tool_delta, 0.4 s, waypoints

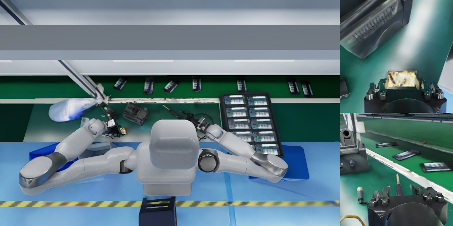R 67 1114 371, -72 42 55, 61 0 79, 45. L -349 1176 256, 28 95 13, 42 0 -91, 57. Camera 1188, 0 95 32, 100 0 0

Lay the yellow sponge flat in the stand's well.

R500500500500500500499 L548512433493500520496
